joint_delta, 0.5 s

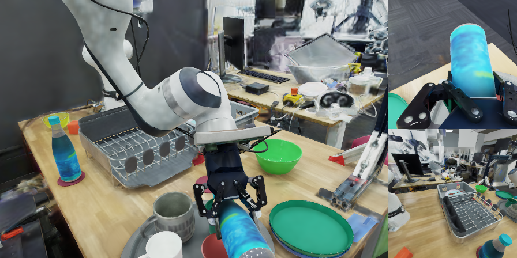R joints 15 39 -28 -114 -39 125 -45, 488 -272 138, -36 -69 -63, -89 46 0, 66. Camera 236 -520 515, 51 75 -42, 81 -58 -6

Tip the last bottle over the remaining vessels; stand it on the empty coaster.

R504508500514501478501460
